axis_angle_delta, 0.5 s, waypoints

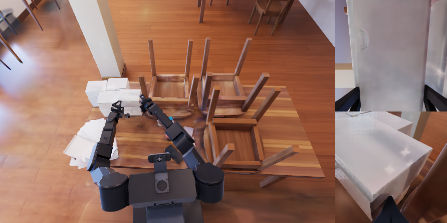R 681 131 233, 74 55 -39, 63 -78 8, 0. L 679 281 227, 95 -32 -5, -5 0 -100, 70. Camera -180 -24 1324, 57 -3 -82, -8 -100 -2

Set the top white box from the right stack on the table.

right position: 0.1 0.1 0.5; rotation: 0.35 -0.79 0.50 0.9
left position: 0.2 -0.2 0.6; rotation: 0.23 -0.77 -0.60 1.2; gripper: 6.7
